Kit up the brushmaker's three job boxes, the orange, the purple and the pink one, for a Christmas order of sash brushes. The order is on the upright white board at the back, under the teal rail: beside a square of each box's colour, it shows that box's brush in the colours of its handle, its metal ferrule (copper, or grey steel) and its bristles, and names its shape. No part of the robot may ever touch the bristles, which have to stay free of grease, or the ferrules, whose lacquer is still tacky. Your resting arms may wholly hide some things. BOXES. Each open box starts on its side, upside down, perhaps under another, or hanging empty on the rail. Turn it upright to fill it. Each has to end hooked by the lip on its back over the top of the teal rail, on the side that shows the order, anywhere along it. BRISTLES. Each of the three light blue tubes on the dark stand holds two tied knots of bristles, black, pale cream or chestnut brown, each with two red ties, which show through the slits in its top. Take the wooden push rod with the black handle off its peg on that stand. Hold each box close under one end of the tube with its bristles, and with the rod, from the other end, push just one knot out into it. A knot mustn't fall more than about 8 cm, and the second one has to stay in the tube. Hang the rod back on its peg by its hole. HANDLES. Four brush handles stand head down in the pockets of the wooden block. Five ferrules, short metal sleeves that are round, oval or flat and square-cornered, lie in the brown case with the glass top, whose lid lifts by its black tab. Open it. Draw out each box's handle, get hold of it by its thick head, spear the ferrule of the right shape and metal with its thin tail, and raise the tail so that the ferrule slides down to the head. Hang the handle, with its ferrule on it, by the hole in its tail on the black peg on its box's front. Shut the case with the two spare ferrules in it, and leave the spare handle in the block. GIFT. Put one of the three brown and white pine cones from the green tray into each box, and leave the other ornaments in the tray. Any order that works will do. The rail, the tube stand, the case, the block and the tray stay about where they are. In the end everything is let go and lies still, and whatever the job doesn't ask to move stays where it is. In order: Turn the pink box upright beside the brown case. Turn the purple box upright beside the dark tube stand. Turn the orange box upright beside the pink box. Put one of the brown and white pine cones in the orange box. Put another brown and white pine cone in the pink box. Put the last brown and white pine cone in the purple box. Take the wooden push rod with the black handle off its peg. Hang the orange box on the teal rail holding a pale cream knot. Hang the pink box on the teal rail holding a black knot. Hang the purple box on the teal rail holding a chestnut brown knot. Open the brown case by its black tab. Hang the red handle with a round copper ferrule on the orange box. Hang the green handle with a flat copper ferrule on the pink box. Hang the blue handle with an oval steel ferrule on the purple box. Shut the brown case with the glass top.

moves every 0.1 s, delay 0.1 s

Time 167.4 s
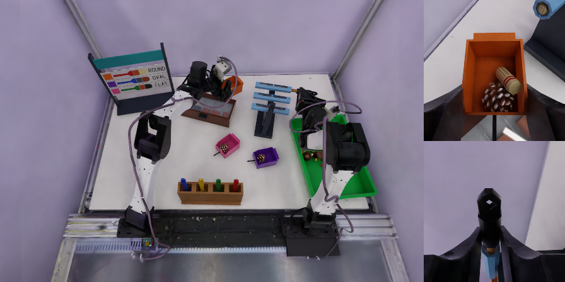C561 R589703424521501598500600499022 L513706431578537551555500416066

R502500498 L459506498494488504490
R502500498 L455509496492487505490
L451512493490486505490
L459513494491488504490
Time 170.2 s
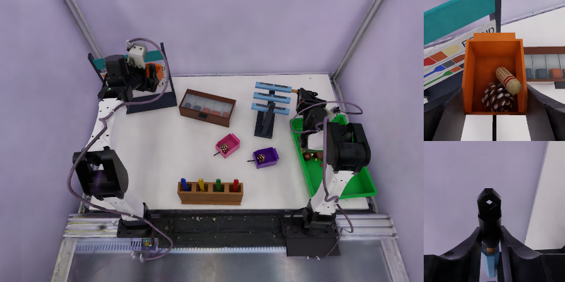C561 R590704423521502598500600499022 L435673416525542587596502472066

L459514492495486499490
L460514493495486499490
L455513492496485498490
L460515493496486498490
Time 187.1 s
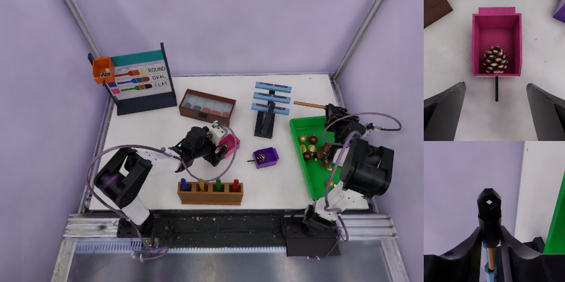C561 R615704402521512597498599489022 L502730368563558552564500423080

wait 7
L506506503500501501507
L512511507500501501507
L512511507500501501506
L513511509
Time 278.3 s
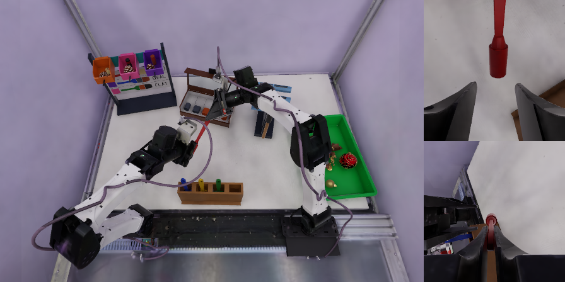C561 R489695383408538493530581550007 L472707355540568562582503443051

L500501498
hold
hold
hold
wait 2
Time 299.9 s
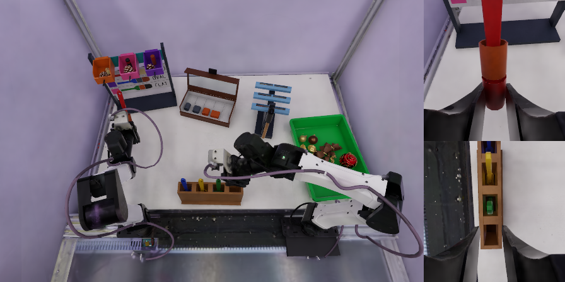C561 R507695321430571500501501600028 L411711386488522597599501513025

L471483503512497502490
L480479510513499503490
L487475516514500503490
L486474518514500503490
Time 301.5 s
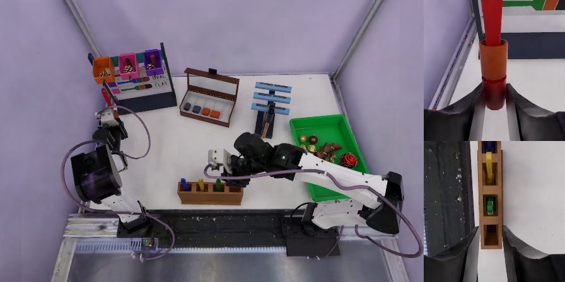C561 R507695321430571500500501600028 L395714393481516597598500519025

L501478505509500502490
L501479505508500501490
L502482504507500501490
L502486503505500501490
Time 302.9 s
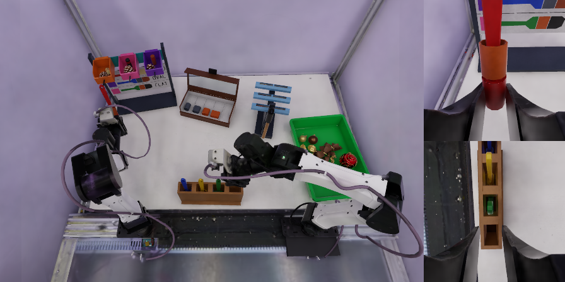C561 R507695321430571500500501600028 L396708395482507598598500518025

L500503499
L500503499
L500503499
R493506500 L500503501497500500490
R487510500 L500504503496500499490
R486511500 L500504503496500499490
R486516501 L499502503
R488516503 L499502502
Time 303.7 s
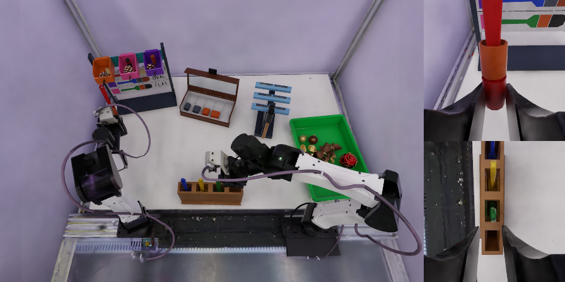C561 R504696320429570498498500600028 L396709395481510598598500519025

R489517503 L500501502
R492517503499503499500 L500499503
R494518503499503498500 L500499503
R495519503499503498500 L500499502
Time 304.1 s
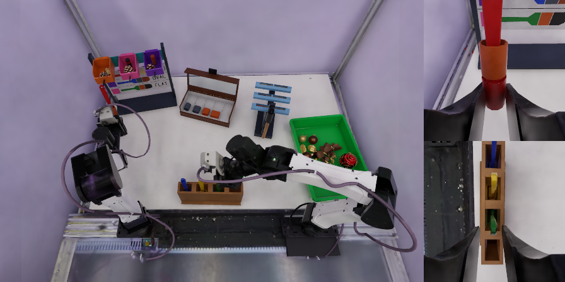C561 R500697320427569498498500600028 L396709395481511598598499519025

R495521502499503497500
R496523501499503496500
R497522502499503496500
R500519502499503496500
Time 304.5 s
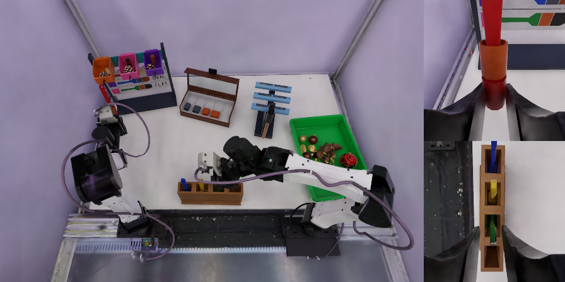C561 R498698320427568498498500600028 L395709395481511598598499519025

R502517503499503496500
R503516502499503496500
R504516502499503496500
R504516502499503496500
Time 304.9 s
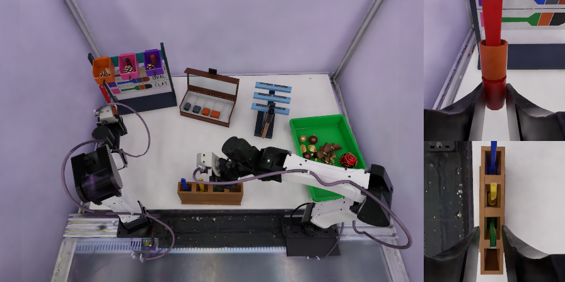C561 R497699320427568498498500600028 L396709395481511598598499519025

R504515501499502496500
R502509501499502497500
R501503501
hold
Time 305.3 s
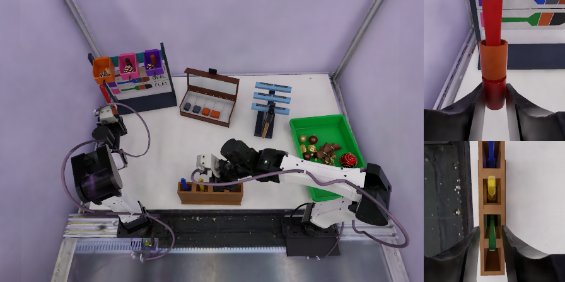C561 R498703320430571499500501600028 L396709395481511598598500519025

hold
hold
R500499500500499501472 L501499501
R500498500500499501472 L502499501
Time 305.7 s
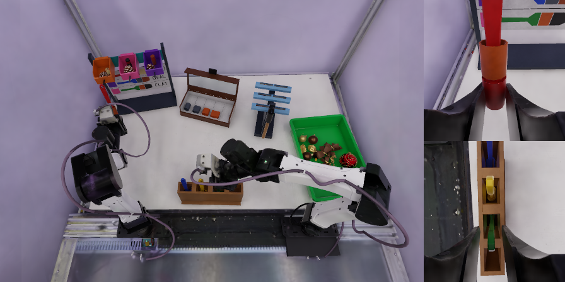C561 R498703321430571499501501600024 L396709395481511598598500519025

R500499500500499501481 L502499501
R500499500500499501494 L500500501
R500485500500499501494
R500470499500499501494
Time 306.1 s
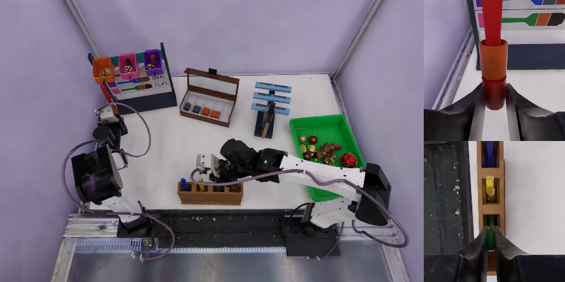C561 R498703321430571499501501600007 L396709395482511598598500518025

R500456499
R499445499
R502459498
R502464498
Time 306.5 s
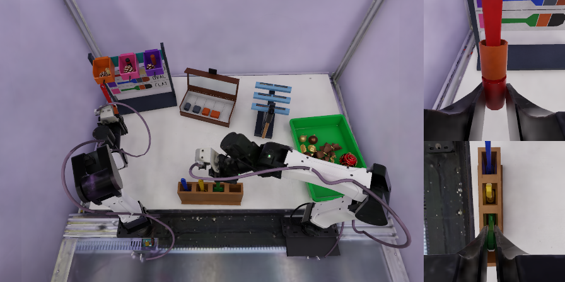C561 R498692321429570500501501600007 L396709396482511598598500519025

R502469497
R502468497
R502475497
R502481496
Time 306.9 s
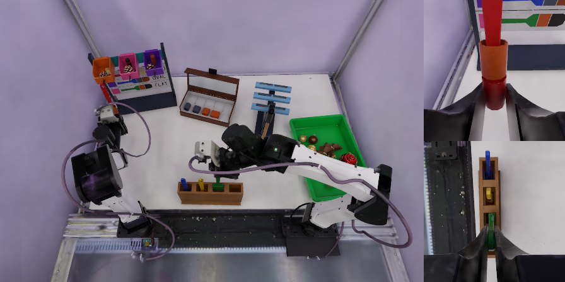C561 R498683321428569500501500600007 L396709396481511598598500519025

R502485496
R501485496
R501486496
R501487496
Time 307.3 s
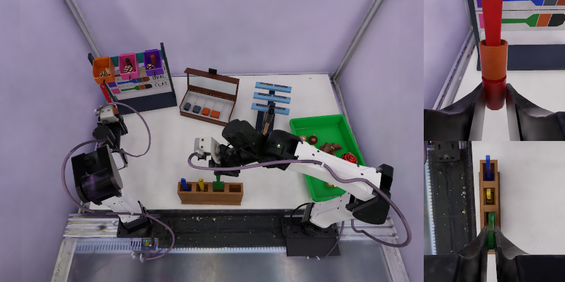C561 R498679322428569500501500600007 L396709396481511598598500519025

R502488496
R502487496
R501488497
R501491497
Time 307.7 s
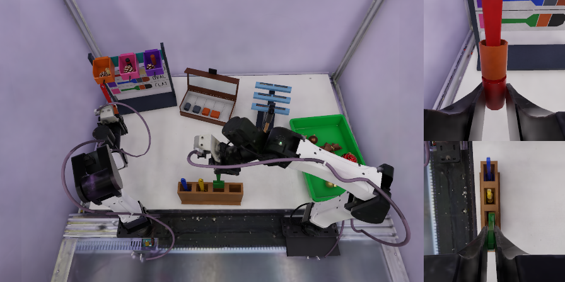C561 R498676321428570500501500600007 L396709396481511598598500519025

R501494496
R501496496
R500496497
R500496497
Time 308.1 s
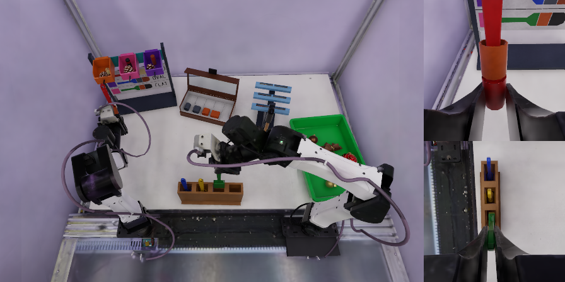C561 R498675321429570500501501600007 L396709396481511598598500519025

R499495497
R500495497
R500497498
hold
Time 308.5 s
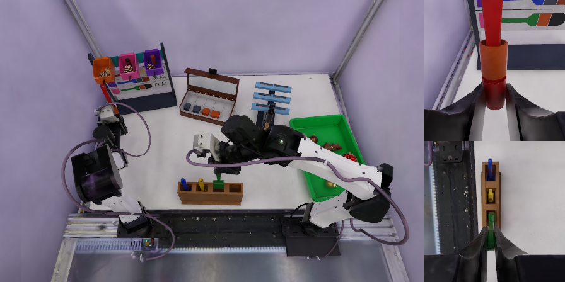C561 R498674321429570499500501600007 L396709396481511598598500519025

hold
hold
hold
hold
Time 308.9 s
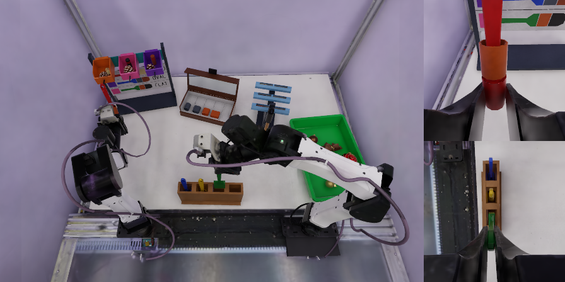C561 R498674321429571499500501600007 L396709396481511598598500519025

L499501503
L499501505
L498502508
L498501507
L498501504
L500499502
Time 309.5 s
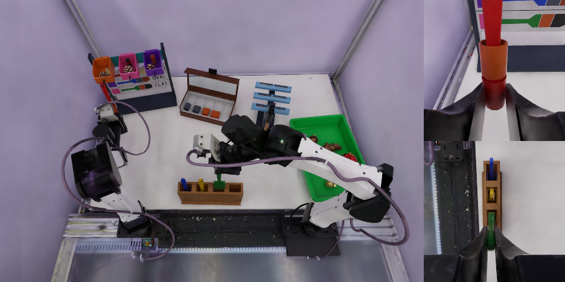C561 R498674320429570499500501600007 L395710398482511598598500519025

hold
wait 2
L500497505502500501490
L499496509504500501490
L498497514506500502490
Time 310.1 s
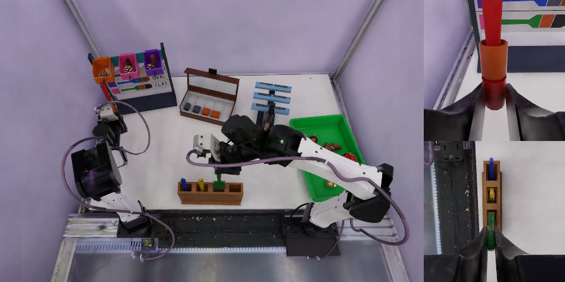C561 R498674320429570499500501600007 L395710398481511598598500519025

L498499515508500501490
L499498511507500501490
L499495510507499501490
L499493509507500501490
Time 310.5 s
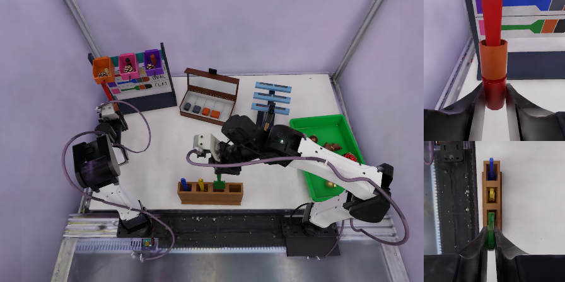C561 R498674320429570499500501600007 L394711402481506598598501519025

L499494510507500500490
L500497508506500500490
L500499507506500500490
L501499507506500500490
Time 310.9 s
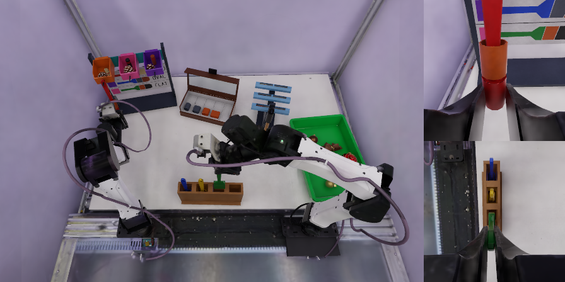C561 R498674320429570499500501600007 L394711405481501598598502519025

L500499506505500499490
L501498504503500499490
L502497501
L502497501
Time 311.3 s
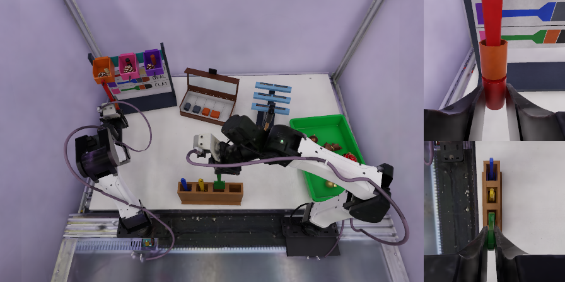C561 R498674320429570499500501600007 L393711407481497598598502519025

L502499500
L502499500
hold
hold
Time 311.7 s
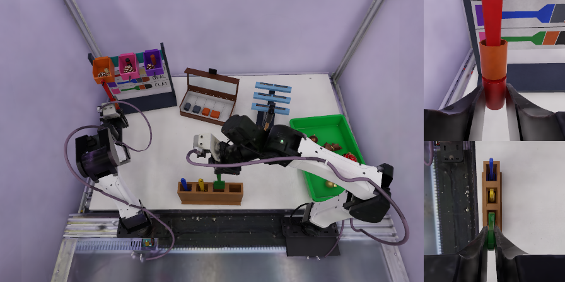C561 R498674320429570499500501600007 L393711407481497598598501519025

hold
hold
hold
R499497515499503501494 L500500499500500500517
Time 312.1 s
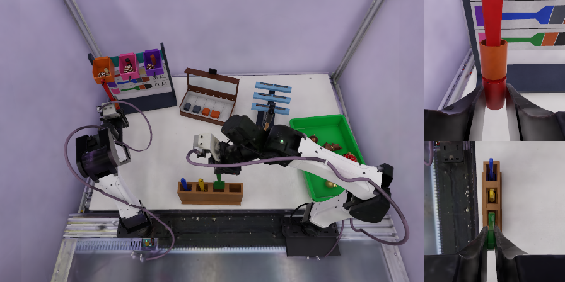C561 R498674320429570499500501600007 L394711407481497598598500519025

R498494529497505502494 L500500499500500500517
R497492533497506503494 L500500499500500500516
R496490539497506504494 L500503499
R496491537497505505494 L500504499
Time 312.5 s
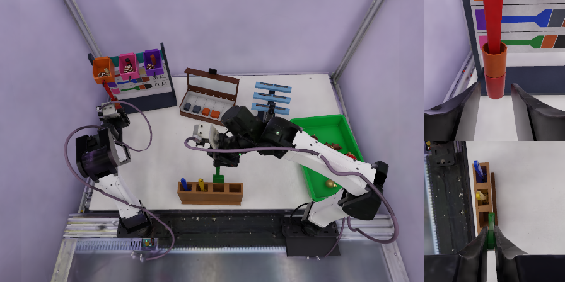C561 R497674329429570501506505600007 L394710407481495598598501519041

R495491541496505506494 L500504499
R497493532497504505494 L500504499
R496495532497503506494 L502505490
R494495533497503506494 L503506481
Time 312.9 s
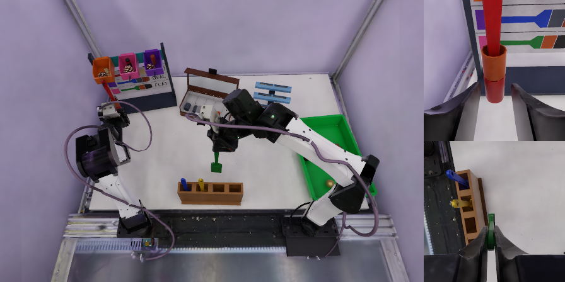C561 R497675341427569504515510598007 L394709407481495598598501519041

R493496540496504507494 L505506472
R494496534498504506494 L504499476
R495498533497504506494 L508489477502502502500
R494496532497504507494 L511486475501504503500
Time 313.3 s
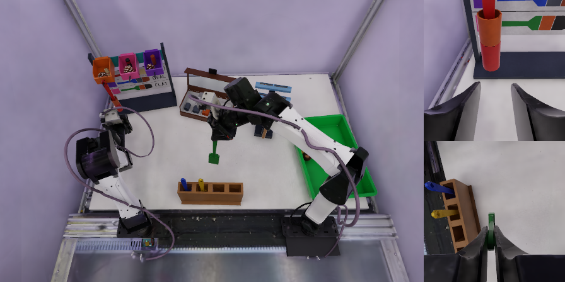C561 R496677352425566505520515597007 L396714401481500598598500519041

R492496540496505509494 L516490469498505504500
R494497534496505507494 L512491476498505504500
R494499534496505507494 L520495478496507504500
R491497533495505508494 L527503477492508505500
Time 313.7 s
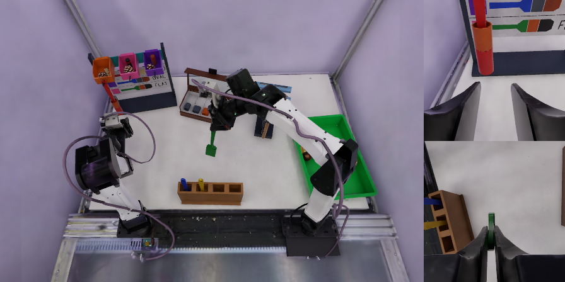C561 R494680363423564507526520594007 L400709394484497599599501516041

R489496540495506510494 L537508472489510505500
R492495532496505509494 L531506478491509505500
R491497532494506510494 L534508481491510505500
R488494530493505511494 L536513480489510504500
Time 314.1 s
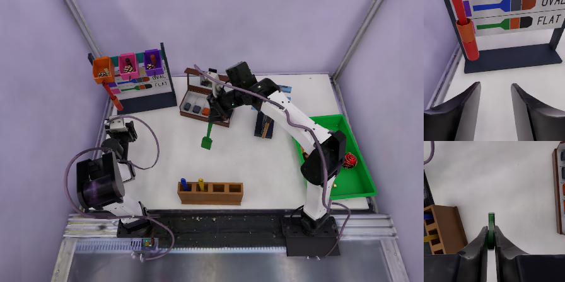C561 R492682374420560509531527591007 L408705388491499600599506509041

R483492535492506514494 L543516475487511505500
R487493528494505511494 L533513480490509504500
R489493522493504510494 L531513480490508505500
R488489516494503510494 L531520479487507504500
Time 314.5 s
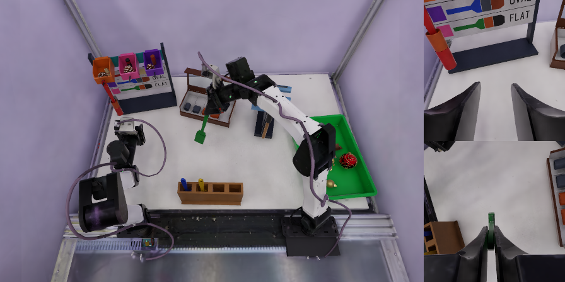C561 R488685383416554510534537586007 L420703383501502600600509499041

R486485518494503511494 L540521475486509505500
R490488514496502509494 L531516479489507505500
R495490509497501506494 L527519479489506505500
R498491503499500504494 L527524478487506506500
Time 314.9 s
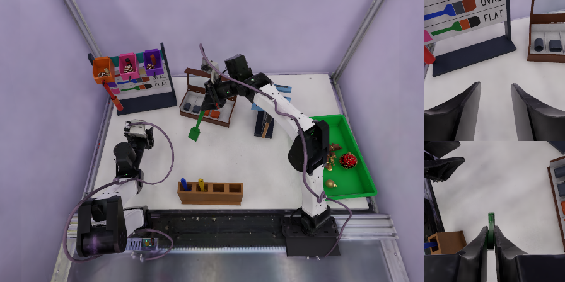C561 R485684388413548510534545583007 L432701379511506599599512488041

R499489501500500503494 L535524474486508506500
R499489501501500503494 L527519479489506506500
R500490501501500503494 L524520479488506506500
R500490501 L524523479486506507500
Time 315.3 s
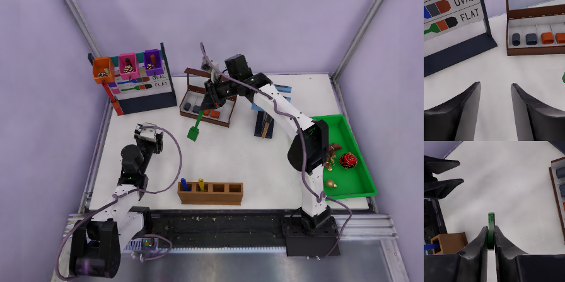C561 R484684388412547509534546582007 L443701373520510597597514478041

R501491501 L533520476487508508500
R501493501 L526513481490507507500
R501494500 L524510485491506508500
R501497499 L525507487491506508500
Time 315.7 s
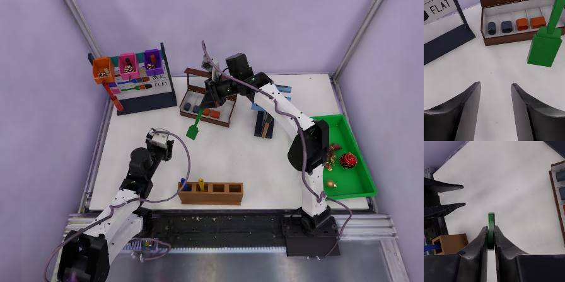C561 R484682389411546509533547582007 L454704367530519594593516467041

R501498499 L530504486491508509500
R501498499 L526502488493508508500
R501498499 L518504496493505508500
R501498499 L514507501494504508500
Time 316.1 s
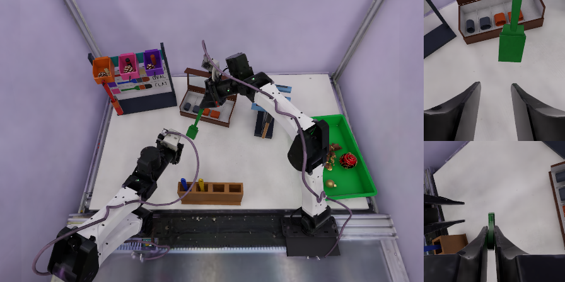C561 R484682389411545510533547582007 L464704363538526589589518457041

R501498499 L516508504494504508500
R501498499 L514508503495504507500
R501498499 L508507505497502505500
R501498499 L504504507499501504500
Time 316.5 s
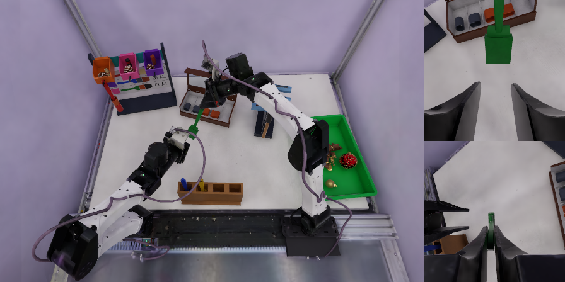C561 R484682389411545510533547582007 L469706364539533586586519453041

R501498499 L503500510
L505498512
L505494513503501501500
L505493514504501500500
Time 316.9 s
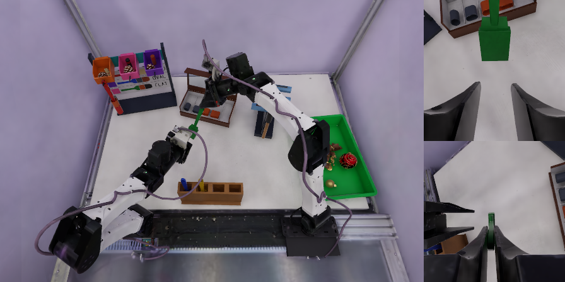C561 R484681389411545510532546583007 L469710365539537584586519452041

R500503500 L504492513504501500500
R500503500 L504491510504501500500
R500503500 L503490508504501500500
R500503500 L503490506504501500500
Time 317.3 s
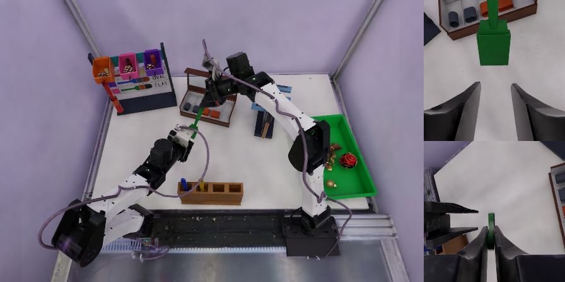C561 R484681389411545510532546583007 L470710367539537584586520452041

R500503500 L502491506503501501500
R500503500 L502492505503501501500
R500503500 L501493505
R500503500 L501497502
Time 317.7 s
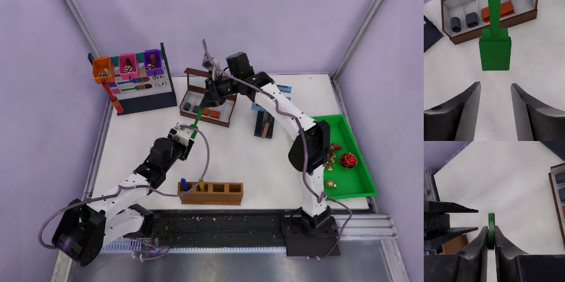C561 R484681389411545510532546583007 L471708368539535585585521452041

R500503500
R500503500
R500503500
R500503500
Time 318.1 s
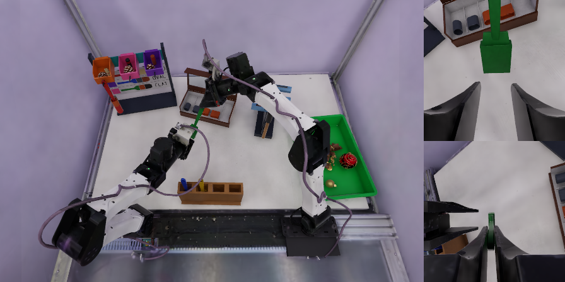C561 R484681389411545510532546583007 L471708369539534585585522452041

R500502500
R500502499
hold
hold
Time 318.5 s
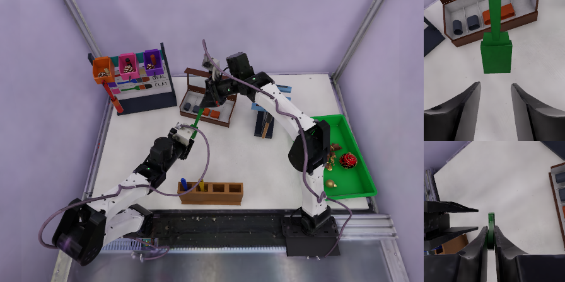C561 R484681388411545510533546582007 L471708369539534585585522452041

hold
hold
hold
hold
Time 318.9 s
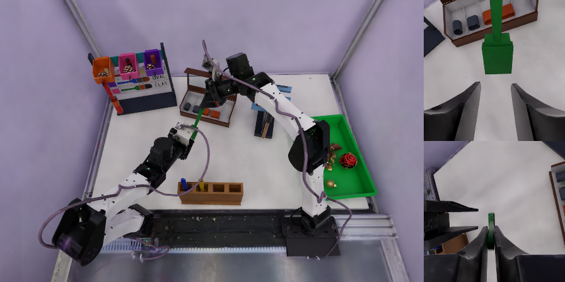C561 R484682388411545510533546582007 L471708369539534585585522452041

hold
hold
hold
hold
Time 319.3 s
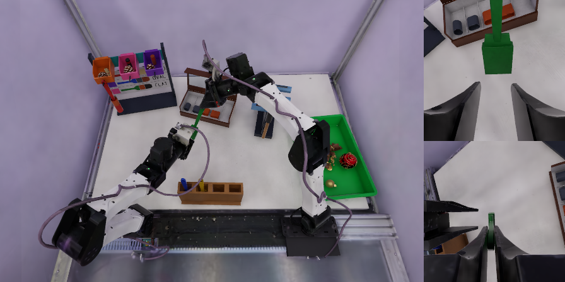C561 R484682388411545510533546582007 L471708369539534585585522452041

hold
hold
hold
hold
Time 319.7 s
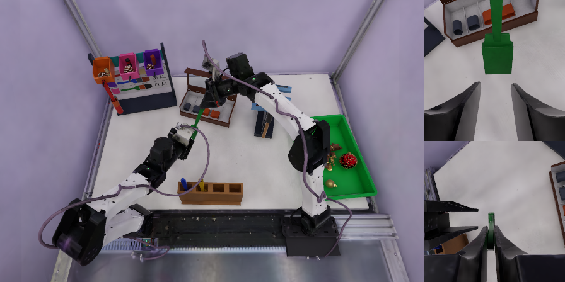C561 R484682388411545510533546582007 L471708369539534585585522452041

hold
hold
hold
hold
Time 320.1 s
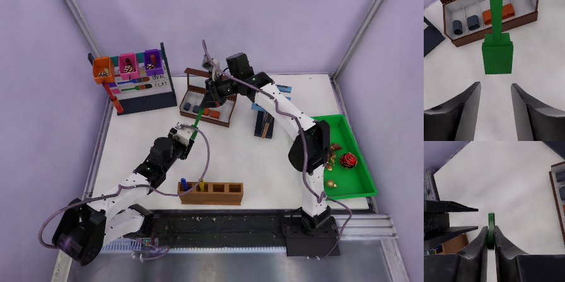C561 R484682388411545510533546582007 L471708369539534585585522452041

hold
hold
hold
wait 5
L500500500500500500524
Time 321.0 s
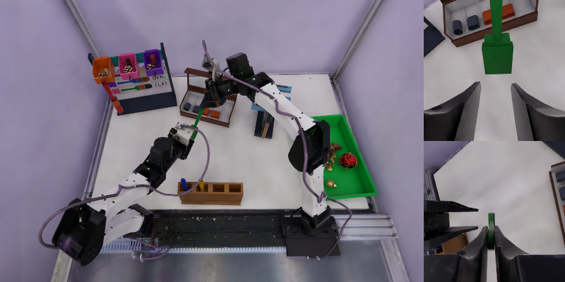C561 R484682388411545510533546582007 L471708369539534585585522452041

L500500500500500500524
L500500500500500500518
hold
hold
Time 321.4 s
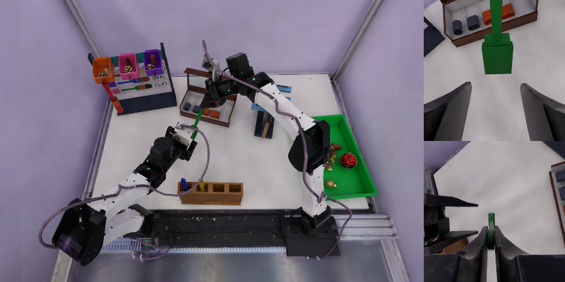C561 R484682388411545510533546582007 L471708369539534585585522452064

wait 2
L505502508
L509503515500499499500
L510502516
L509497517502498498500
L508491517504498497500
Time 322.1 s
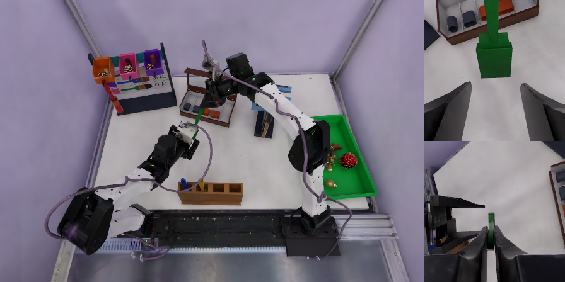C561 R484682388411545510533546582007 L473712371539538584584522451064

L508491517503498497500
L506493513502498497500
L504494511502498497500
L503494511503498498500
